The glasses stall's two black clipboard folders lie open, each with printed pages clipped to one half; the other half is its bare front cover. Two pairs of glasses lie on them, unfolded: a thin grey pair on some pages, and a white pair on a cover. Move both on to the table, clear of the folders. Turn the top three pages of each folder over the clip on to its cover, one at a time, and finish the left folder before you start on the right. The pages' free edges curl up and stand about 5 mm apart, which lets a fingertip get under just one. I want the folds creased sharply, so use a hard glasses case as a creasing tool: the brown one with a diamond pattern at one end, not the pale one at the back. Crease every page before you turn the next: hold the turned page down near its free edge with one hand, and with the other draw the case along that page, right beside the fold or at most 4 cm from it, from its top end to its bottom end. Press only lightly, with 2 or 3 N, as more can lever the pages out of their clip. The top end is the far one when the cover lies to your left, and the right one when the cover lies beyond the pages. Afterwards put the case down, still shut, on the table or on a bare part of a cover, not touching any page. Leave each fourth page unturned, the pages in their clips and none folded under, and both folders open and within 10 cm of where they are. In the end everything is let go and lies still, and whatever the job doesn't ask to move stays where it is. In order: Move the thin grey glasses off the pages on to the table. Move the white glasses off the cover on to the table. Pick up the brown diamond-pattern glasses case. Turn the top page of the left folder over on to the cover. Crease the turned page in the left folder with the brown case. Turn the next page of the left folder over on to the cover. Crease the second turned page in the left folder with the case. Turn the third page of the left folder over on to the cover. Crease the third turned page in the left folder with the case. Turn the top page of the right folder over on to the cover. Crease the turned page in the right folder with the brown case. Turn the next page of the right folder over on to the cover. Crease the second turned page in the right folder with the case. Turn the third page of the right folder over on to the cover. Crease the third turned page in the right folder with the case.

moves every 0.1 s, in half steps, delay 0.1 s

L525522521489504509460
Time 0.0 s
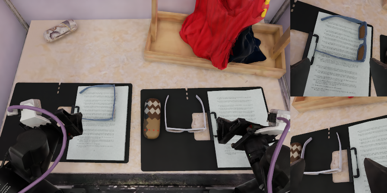C566 R557660303494528596595532496088 L431664310503538593594468510088

L548544545477510519460
L567562566469512526470
L578552578471514526500
L586524585481516521500
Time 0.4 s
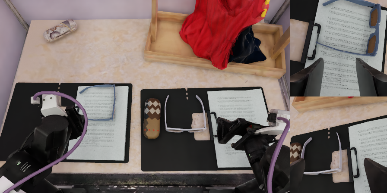C566 R557660303494528596595532496088 L437680315498559581598487512047

L591506591487518515500
L593508591487518515500
L591518589483518519500
L584524581481518519500
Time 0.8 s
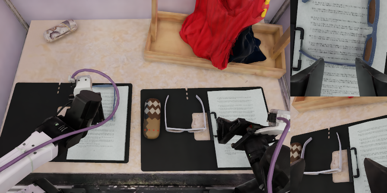C566 R557660303494528596595532496088 L448687325496569572600499506047

L574524572481518519500
L551514549485514515500
L534504532489510511500
L519494513496508506500
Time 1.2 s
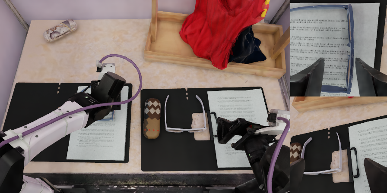C566 R557660303494528596595532496088 L458693336494576564600509498047

L510486509
L508484506
L508482506
L508482506
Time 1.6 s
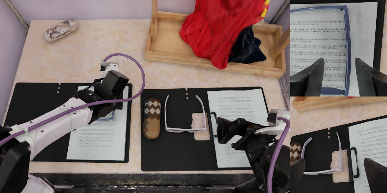C566 R557660303494528596595532496088 L459694336494578563599511496047

L508482506
L508484508
L506486506
L504492504
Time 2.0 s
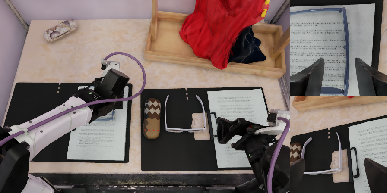C566 R557660303494528596595532496088 L460693337494577563599511495047

hold
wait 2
L502516500
L504532500
L506544500
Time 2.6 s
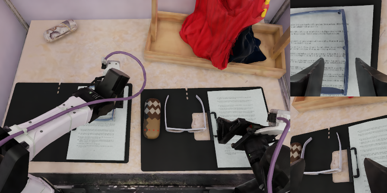C566 R557660303494528596595532496088 L460692337495577563599511495047

L504544498
L498550494
L496546494
L496544496
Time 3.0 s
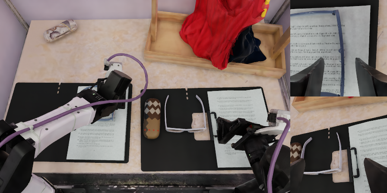C566 R557660303494528596595532496088 L462696338496577564599510494047

L496544494
L496544494
L496542494
L494542494
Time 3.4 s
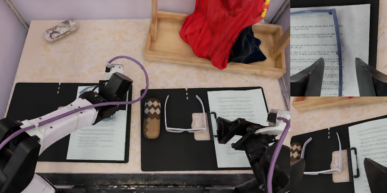C566 R557660303494528596595532496088 L462699338496577564599510494047

L492538494
L492532494
L492526494
L490524491
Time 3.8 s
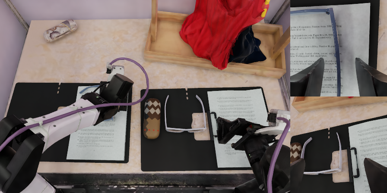C566 R557660303494528596595532496088 L463701338496577564599510494047

L490524491
L490524491
L490522491
L494512496
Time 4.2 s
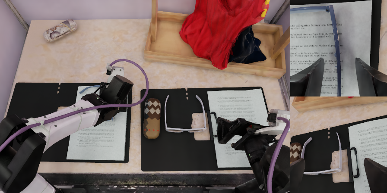C566 R557660303494528596595532496088 L462702337496577564599511494047

L496504500
hold
hold
hold
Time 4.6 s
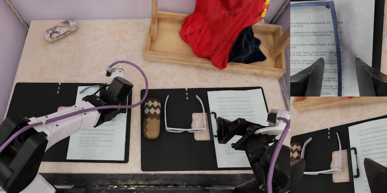C566 R557660303494528596595532496088 L462704337496577563599510494047

hold
hold
hold
hold
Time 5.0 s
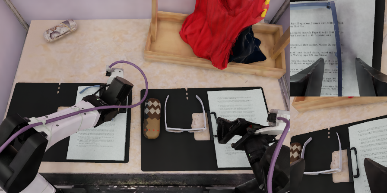C566 R557660303494528596595532496088 L462704337495577564599510495047

L498498500500498500460
L500498500498498500460
L500500500498500500467
L500500500498500500493
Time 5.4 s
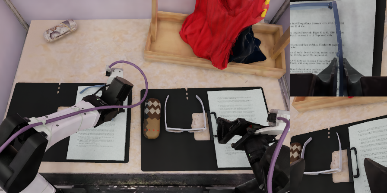C566 R557660303494528596595532496088 L462704337495577564599510495007

L500498500498500502494
L502500498498500502494
hold
hold
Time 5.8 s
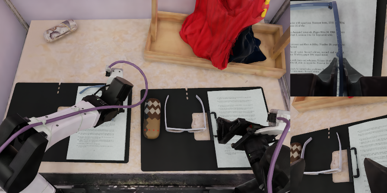C566 R557660303494528596595532496088 L461704337494577563599511496007

hold
hold
L502460502
L502424502
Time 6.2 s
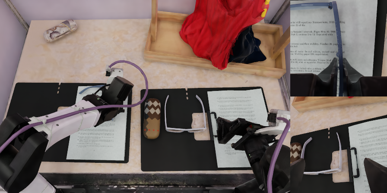C566 R557660303494528596595532496088 L461704337493578562599512496007

L497388510
L493364516506500494494
L474390537506500494494
L453432552
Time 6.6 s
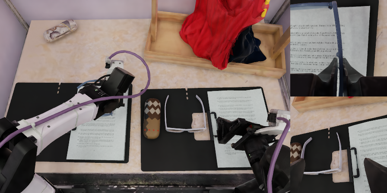C566 R557660303494528596595532496088 L462691339494578563599512496007

L436474565
L434494569498502502494
L448500575498506500494
L454498580500508498494
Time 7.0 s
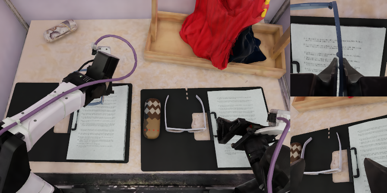C566 R557660303494528596595532496088 L452686348490578562599512501007

L473494563504510496494
L470490567506510496494
L472486573508510494494
L463486590508508494494
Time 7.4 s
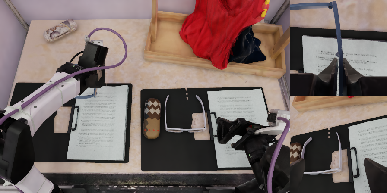C566 R557660303494528596595532496088 L446688355489580559599513500007

L468486574510506495494
L468486572510506495494
L470486575508508496494
L461484592510508495494
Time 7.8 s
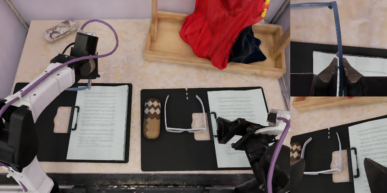C566 R557660303494528596595532496088 L439689364489580559599512502007

L466486574508506496494
L461492564506506496494
L462492566506508496494
L456488584508508496494
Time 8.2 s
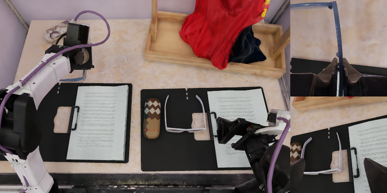C566 R557660303494528596595532496088 L433690375489579560599511503007

L460490566506506498494
L459500560504506498494
L463510558504508498494
L465510564504508498494
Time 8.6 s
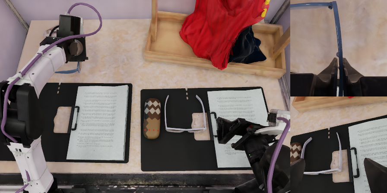C566 R557660303494528596595532496088 L427691384489579560599511504007

L467528550506506498494
L478536531506506498494
L491538520506508498494
L499526518508508496494
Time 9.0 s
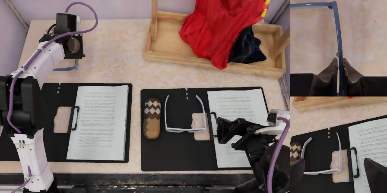C566 R557660303494528596595532496088 L422696390488580559599512504007

L499530516508508496494
L497530514508506498494
L497528514508506498494
L497526514508506498494
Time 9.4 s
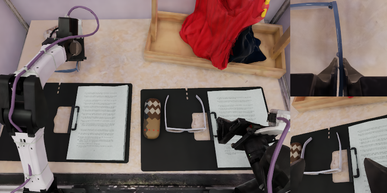C566 R557660303494528596595532496088 L423700390489579560599511504007

L497522512506506498494
L497520512506506498494
L497520512506506496494
L497520512506506496494
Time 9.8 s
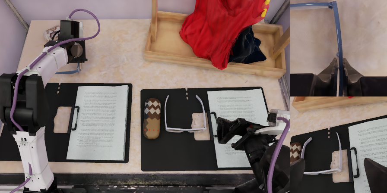C566 R557660303494528596595532496088 L423704390489579560599511504007

L497516510506506498494
L495510510506506498494
L496506508506506498494
L498504508506506498494
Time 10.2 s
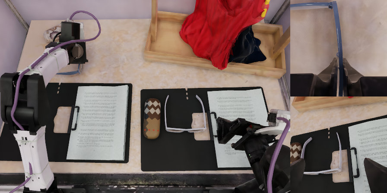C566 R557660303494528596595532496088 L423706391489579560599511504007

L498504508506506498494
L498502508506506498494
L496502506506506498494
L496500504
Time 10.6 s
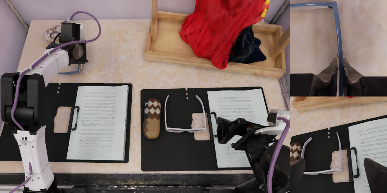C566 R557660303494528596595532496088 L423706392489578562599511503007

hold
L498500494
L498500494
L498500494
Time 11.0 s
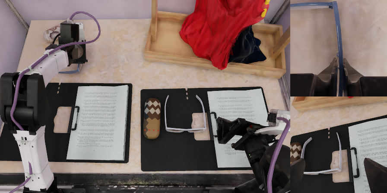C566 R557660303494528596595532496088 L422706392491577563599511501007

L498500494
R490510501500484494460 L498500494496498498540
R478520505501470488460 L498498494496498498540
R468530506503456484470 L498490494498498500533
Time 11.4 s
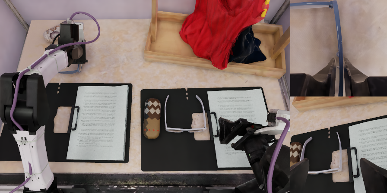C566 R557662303493530595595531498049 L422707392491578562599510501044

R456528508505444480500 L502476500
R446518507509436480500 L506440504
R440512507513432481500 L506404508
R438512507513430481500 L505368512506500500500
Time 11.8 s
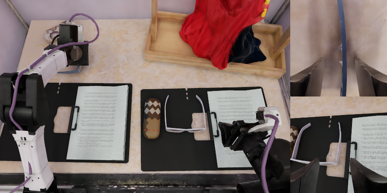C566 R554668304478534591596524514046 L421708389491580559599511500046

R440514507515430481500 L507338520512500499500
R444510507517430481500 L507332520514500499500
R446510507517432481500 L505344514512500501500
R448510507519432481500 L504382506508498500500
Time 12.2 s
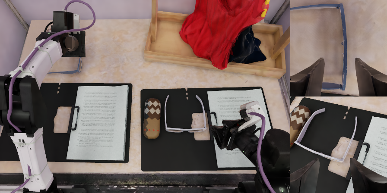C566 R548674305456538581590517540046 L422692391492580560599510500046

R448508507519434481500 L502414502
R452510507521436481500 L502444498
R456508508521436481500 L502452500
R456502508523436483500 L504452508510498501500
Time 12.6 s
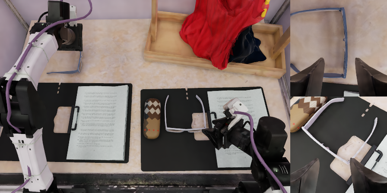C566 R542681305439544566576511564046 L422685391492580559599510500046

R455496510525434483500 L503450514512498501500
R453488514527434485500 L503450516514498501500
R451488513529432486500 L503450516514498501500
R451494511525434487500 L503452516512498501500
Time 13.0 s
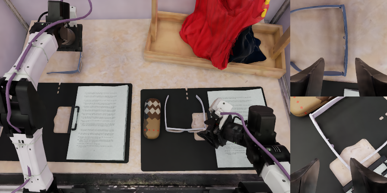C566 R537687305428550547557506582046 L422684390492581558599510500046

R452498505521434487500 L505458514512500499500
R454504502517436487500 L504470508508500500500
R454508498515436487500 L504488500
R458508494511440489500 L502502500
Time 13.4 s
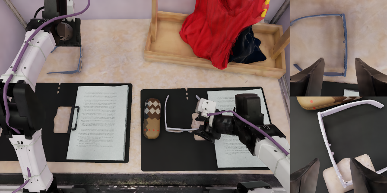C566 R532691308422555528532497595046 L422678392492578563600510501046

R460508490509444490500 L502512500
R469500488506456496500 L500514500
R475494487504466500500 L500514500
R483488485502478502500 L500514500
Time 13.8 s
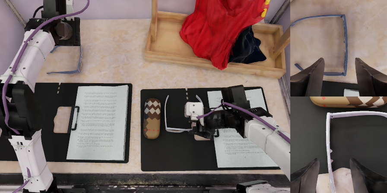C566 R528695308422561511509493599046 L422677392492577563599510501046

R485482487502486506500 L500514500
R487482489500490506500 L500512500
R487482489500492506500 L500512500
R487482489500492508500 L500512500
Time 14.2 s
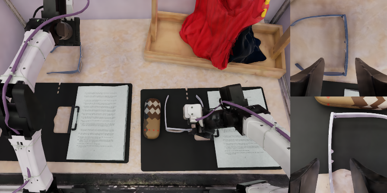C566 R527695308422562508504491600046 L422677392491577563599510501046

R486482491500494508500 L500512500
R490484495500496506500 L500512500
R492486498 L500512500
R496490500 L500512500
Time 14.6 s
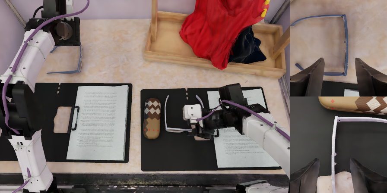C566 R526694307421560506501492600046 L422677392491577563599510501046

R498494500 L502512500
L500510500
L500508500
hold
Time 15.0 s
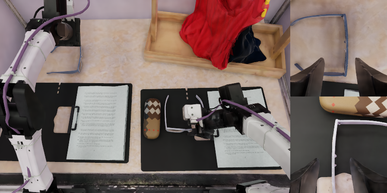C566 R526693307420560505501492600046 L422678392491578562599510501046

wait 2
R502522502500498500500
R502536502
R502548502
R502546500
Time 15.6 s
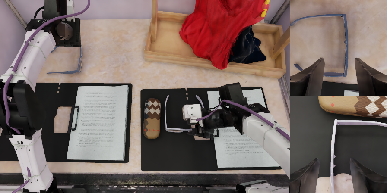C566 R525694307420559505500491600046 L422678392491578562599510501046

R502546496498498500500
R502540500
R502540498500496500500
R504542494
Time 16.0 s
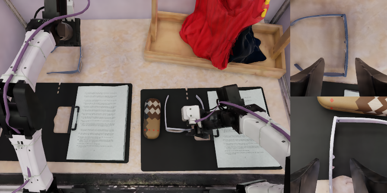C566 R525698308420560505499491600046 L422678392491578562599510501046

R504538494
R504538494
R504538494
R504534494
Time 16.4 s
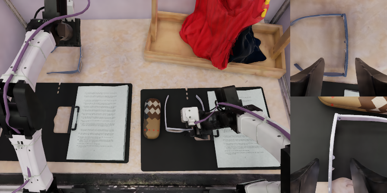C566 R525701308420560504498491600046 L422679392491578562599510501046

R504528492
R504522494
R504520492
R505520490
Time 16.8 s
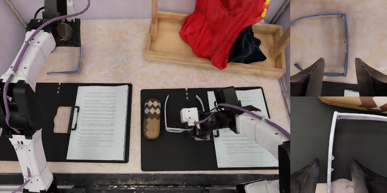C566 R525702308420560504498490599046 L422679392491578562599510501046

R507520490
R505518490
R504510496
hold
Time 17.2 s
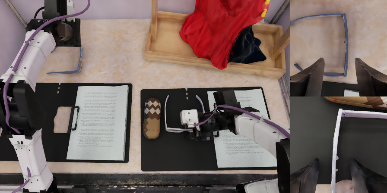C566 R525704307420560503497492600046 L422679392491578562599510501046

hold
hold
R502500500500500500460
R502500500500500500460
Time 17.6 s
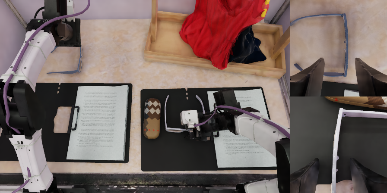C566 R525705307420560503497492600039 L422679392491578562599510501046

R500500500500500500468
R500500500498500500493
R500500500498500500493
R500500500498500500493
hold
